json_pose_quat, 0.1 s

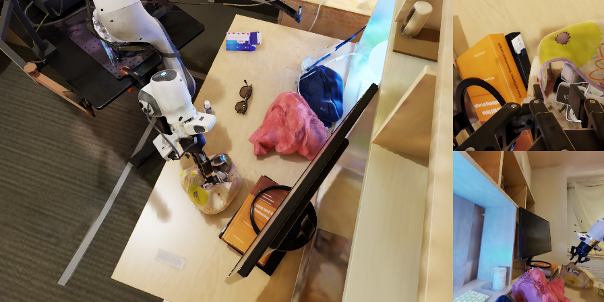R 741 -264 135, 57 -18 -80, -77 24 -60, 34. Camera 1074 -530 1138, -31 33 -89, 74 67 -1
{"arm": {"position": [0.741, -0.264, 0.135], "rotation": [0.185, -0.561, 0.766, -0.254], "gripper": 0.034}}

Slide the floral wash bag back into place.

{"arm": {"position": [0.744, -0.264, 0.134], "rotation": [0.186, -0.561, 0.765, -0.255]}}
